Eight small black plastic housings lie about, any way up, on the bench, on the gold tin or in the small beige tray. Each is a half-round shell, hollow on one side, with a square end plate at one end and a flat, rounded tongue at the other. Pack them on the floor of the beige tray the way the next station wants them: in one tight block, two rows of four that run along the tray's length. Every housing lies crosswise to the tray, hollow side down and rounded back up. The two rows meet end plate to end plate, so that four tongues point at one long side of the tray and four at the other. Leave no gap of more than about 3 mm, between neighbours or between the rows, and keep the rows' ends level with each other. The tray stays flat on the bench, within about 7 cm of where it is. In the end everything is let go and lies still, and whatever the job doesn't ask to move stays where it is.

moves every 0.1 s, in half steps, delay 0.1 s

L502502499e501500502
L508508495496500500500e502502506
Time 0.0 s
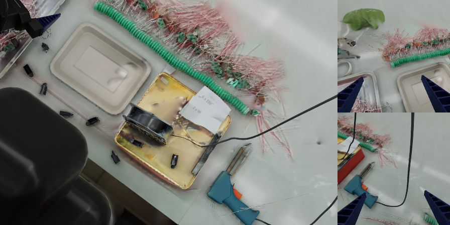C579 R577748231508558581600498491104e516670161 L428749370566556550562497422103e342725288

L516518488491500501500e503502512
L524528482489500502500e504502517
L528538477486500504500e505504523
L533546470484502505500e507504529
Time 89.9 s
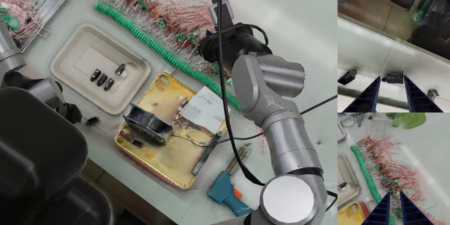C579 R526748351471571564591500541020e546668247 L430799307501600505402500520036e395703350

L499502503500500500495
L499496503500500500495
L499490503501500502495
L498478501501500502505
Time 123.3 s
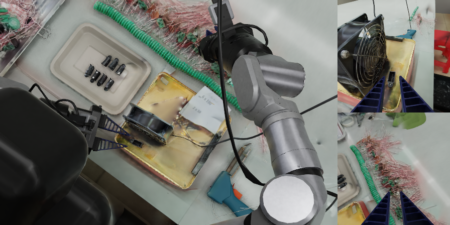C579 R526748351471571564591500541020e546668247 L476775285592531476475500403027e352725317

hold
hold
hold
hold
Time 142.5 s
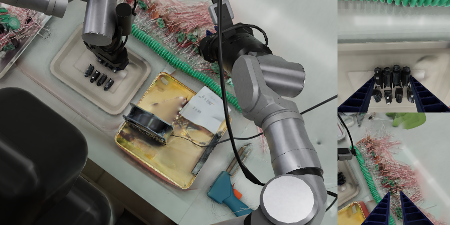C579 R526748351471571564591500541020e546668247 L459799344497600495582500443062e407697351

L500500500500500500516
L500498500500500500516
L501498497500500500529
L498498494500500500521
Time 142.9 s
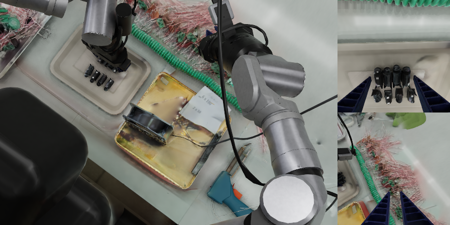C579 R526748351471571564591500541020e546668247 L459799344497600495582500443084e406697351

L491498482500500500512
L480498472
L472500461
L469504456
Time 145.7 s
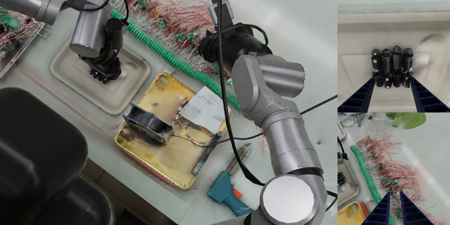C579 R526748351471571564591500541020e546668247 L454799337496600495582500443066e403696352

L504490502500500500514
L504480502500500500508
L499474513499500498519
L491472520499500498516
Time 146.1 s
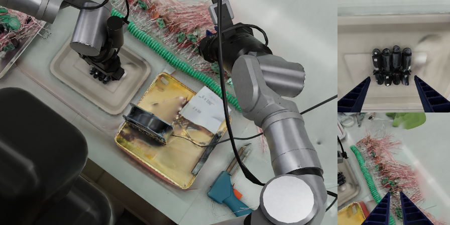C579 R526748351471571564591500541020e546668247 L454796338497600494582499443085e402695352

L490482521500500500509
L494490513
L495496510
L497496514
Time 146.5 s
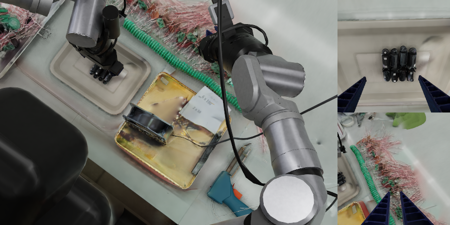C579 R526748351471571564591500541020e546668247 L453793342497600494582499443094e400693353

L498498511
L496498512
L495496510
L497498507
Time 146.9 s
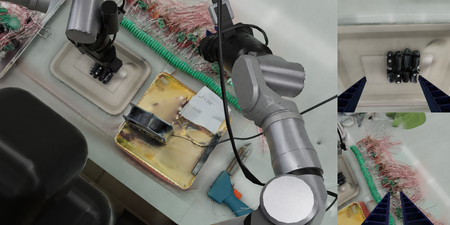C579 R526748351471571564591500541020e546668247 L452793344497600494582499443094e399692353

L499500503502546496500
L501500502502590492500
L502498499501604490500
L500500500502604489500
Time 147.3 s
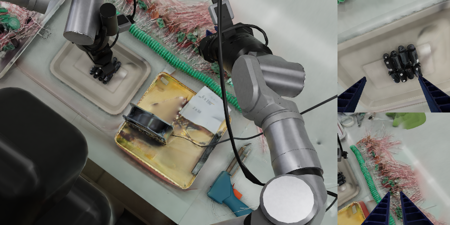C579 R526748351471571564591500541020e546668247 L452793344499600496542497409094e399691354

L499500498502604489500
L498500497502604492500e496478505
L500500500504604491500e496478505
L500498500502604489500
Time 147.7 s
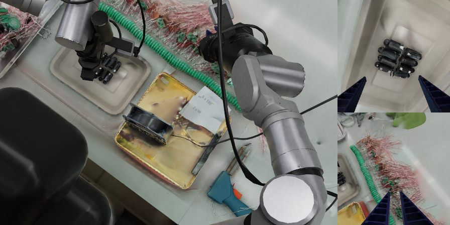C579 R526748351471571564591500541020e546668247 L452793344504600497465498406094e397688354

L499500498501558494500
L499500498500512500500
hold
hold
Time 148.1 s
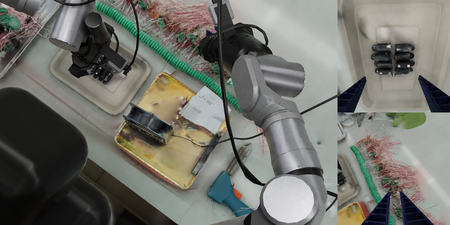C579 R526748351471571564591500541020e546668247 L452793344506600496443500418094e397687354

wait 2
L497512499
L497526499
L496528498
L497522499
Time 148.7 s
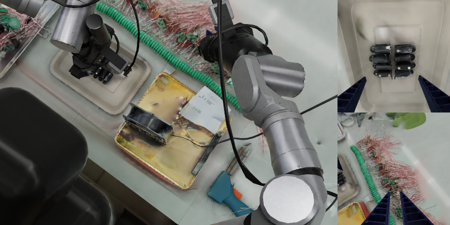C579 R526748351471571564591500541020e546668247 L452796344505600496443499418094e397688354

L500516500
L500514500
L500508500502500499491
L498504501502500499491
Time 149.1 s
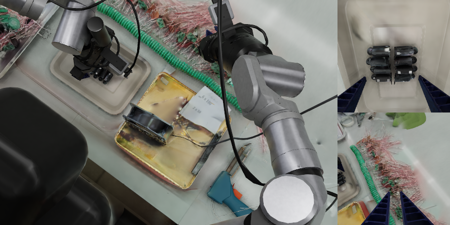C579 R526748351471571564591500541020e546668247 L452799344505600496443500418093e398690354

L498500497499502498494
hold
hold
hold
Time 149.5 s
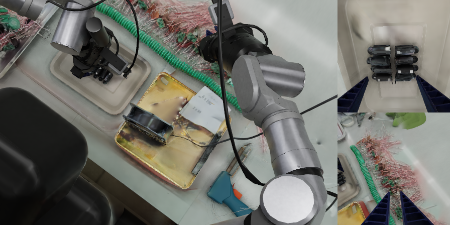C579 R526748351471571564591500541020e546668247 L451799344506600496442500418086e397690354

L501502497500500500492
L502500499500500500492
L500500500500500500488
L500500500500500500492
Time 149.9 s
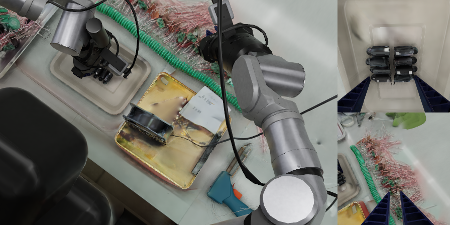C579 R526748351471571564591500541020e546668247 L452799344506600496443500418076e397690354

hold
hold
L502498499500500500522
L502496499500500500522
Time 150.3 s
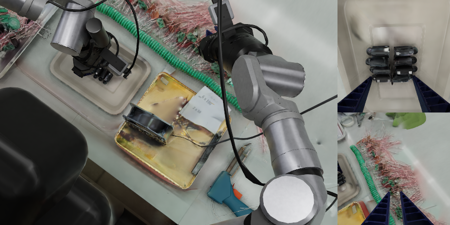C579 R526748351471571564591500541020e546668247 L452799344506600496443500418081e398690354

L510498494500500500514
L519498488
L520498490
L515500498
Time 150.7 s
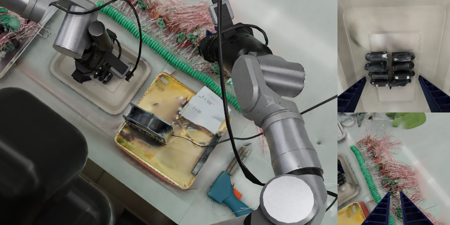C579 R526748351471571564591500541020e546668247 L454799341506600495442500418094e399691354

L508500502500498500491
L504500502500500500491
L502500503501500502486
L502498503501500502491
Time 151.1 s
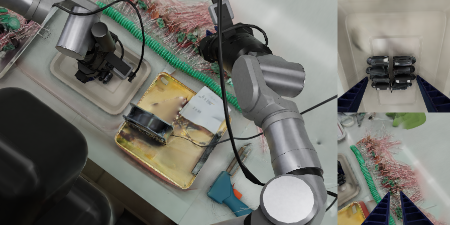C579 R526748351471571564591500541020e546668247 L455799342506600495442500418083e400691353

L501498502500500500488
L499500503502500499492
L501500502
hold
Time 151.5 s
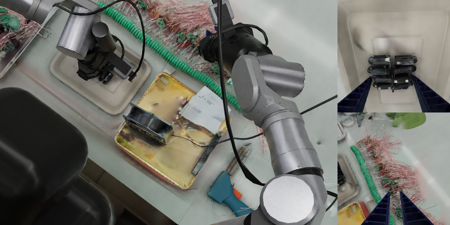C579 R526748351471571564591500541020e546668247 L455799342506600496443500418073e400691353

L502498499500500500522
L502498499500500500522
L510498494500500500514
L517498486
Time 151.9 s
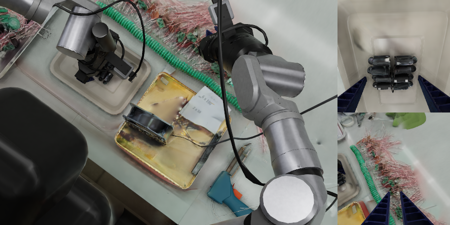C579 R526748351471571564591500541020e546668247 L455799341506600496443500418093e401691353

L518498491
L512500497
L507502500500498500491
L503500501500500500491
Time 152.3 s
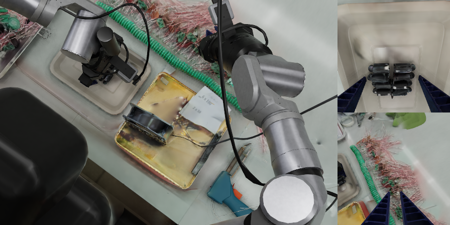C579 R526748351471571564591500541020e546668247 L458799339506600495443499418091e403692353

L501500502502500499486
L501500502502500499491
L501500502500500500489
L498500501500500500493
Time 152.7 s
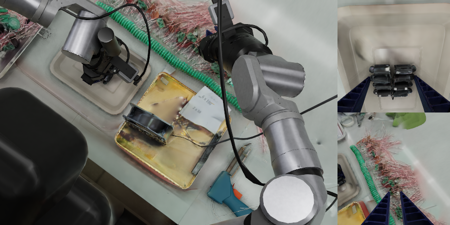C579 R526748351471571564591500541020e546668247 L458799339506600496442500418076e403692353

L499500503500498500495
hold
L502498499500500500522
L503496498500500500522
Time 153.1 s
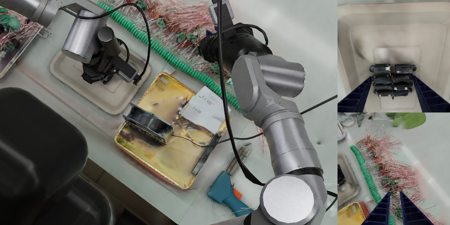C579 R526748351471571564591500541020e546668247 L458799340506600496443500418080e404692353

L510496494500500500514
L516498488
L517498489
L508498497
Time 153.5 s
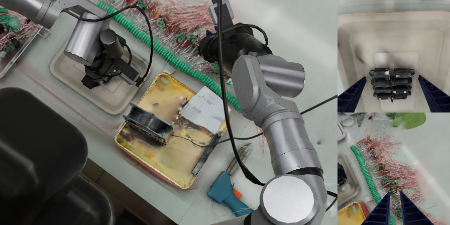C579 R526748351471571564591500541020e546668247 L460799338506600496443500418094e405692353

L508500497
L508502497
L506500498
L503500501500500500491
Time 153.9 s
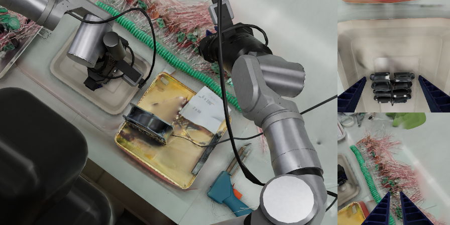C579 R526748351471571564591500541020e546668247 L461799337506600496443500418094e406693352

L503500501500500500491
L503500501500500500486
L500498500500500500491
L500498500500500500489
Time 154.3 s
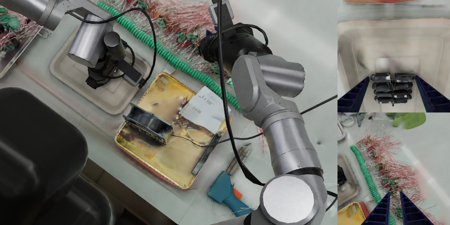C579 R526748351471571564591500541020e546668247 L461799337506600496443500418079e407693352

L500500500500500500493
L500500500500500500495
hold
hold
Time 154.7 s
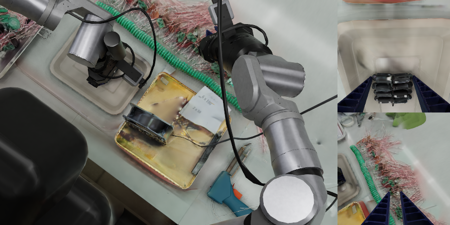C579 R526748351471571564591500541020e546668247 L461799337506600496443500418073e406693352

L498500501
L495500503
L493500504500498500500
L497500502
hold
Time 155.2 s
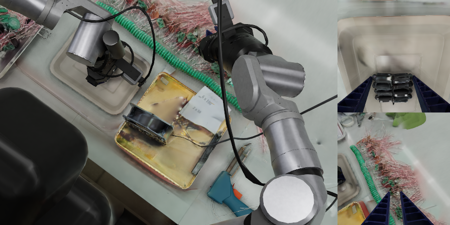C579 R526748351471571564591500541020e546668247 L461799338506600496443500418073e406692352

L499500498500500500512
L499500498500500500512
L499500498500500500509
hold
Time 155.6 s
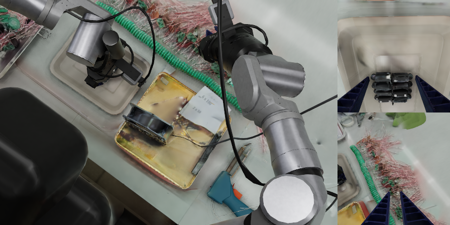C579 R526748351471571564591500541020e546668247 L461799338506600496443500418084e406692352

hold
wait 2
L500490500
L500480500
L499464503497500495500
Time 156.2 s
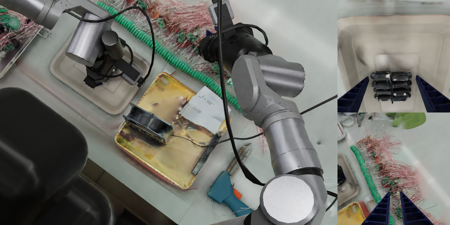C579 R526748351471571564591500541020e546668247 L460797338506600496443500418084e404690353

L499454503495500492500
L490440514491500487500
L480428520489502483500
L473436529492502488500
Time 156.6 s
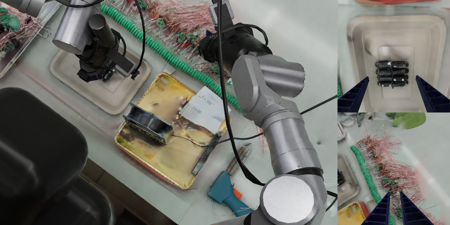C579 R526748351471571564591500541020e546668247 L458787340512599491443500418084e397685354

L476446522495502492500
L489470512
L499490503
L505498497
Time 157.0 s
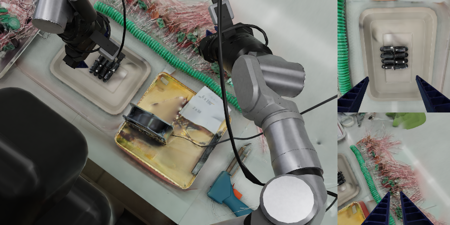C579 R526748351471571564591500541020e546668247 L454779344517598488443500418084e386679355

L503498498
L503498498
L503498498
hold
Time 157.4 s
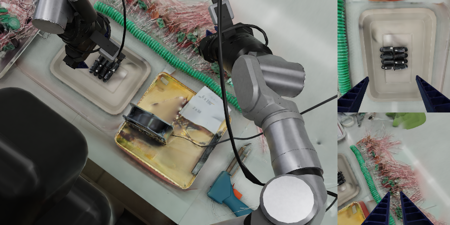C579 R526748351471571564591500541020e546668247 L454779344517598488443500418084e386679355

hold
hold
hold
hold
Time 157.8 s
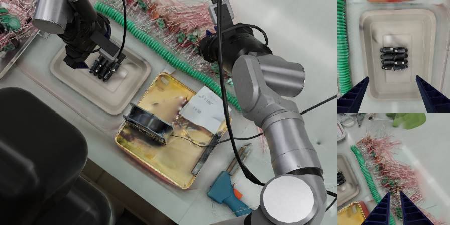C579 R526748351471571564591500541020e546668247 L454779344517598488443500418084e387679355

hold
hold
hold
hold
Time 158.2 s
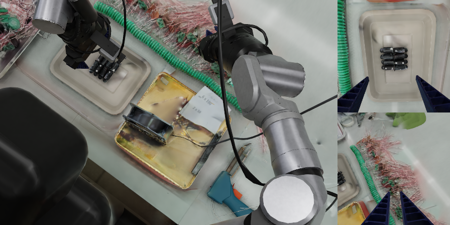C579 R526748351471571564591500541020e546668247 L454779344517598488443500418084e387679355

done
